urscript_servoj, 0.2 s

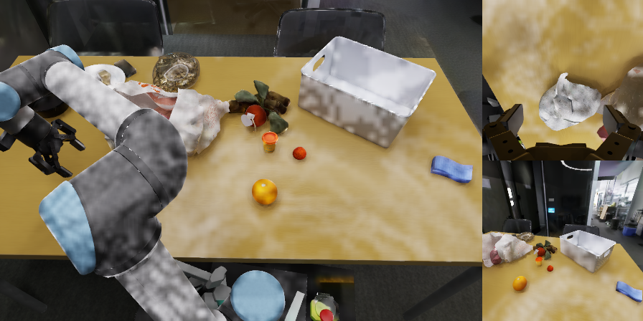R joints -122 -63 67 -71 -106 -35, 255 530 159, 3 -46 -89, 100 9 -2, 85. Camera -214 -2 852, 61 10 -78, 16 -99 -1
servoj([-2.1325, -1.1005, 1.1614, -1.2325, -1.8472, -0.6033])
rq_move(1)

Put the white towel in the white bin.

servoj([-2.1049, -1.0526, 1.1183, -1.1999, -1.8742, -0.5701])
